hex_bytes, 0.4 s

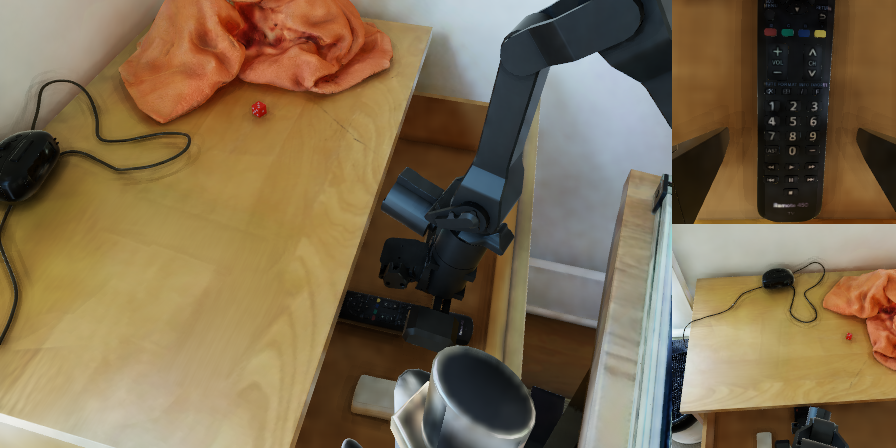R 123 679 470, -17 98 5, 27 0 96, 86. Camera 503, 0 73 69, 100 0 0

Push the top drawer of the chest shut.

7F97FE76980281B7FD000
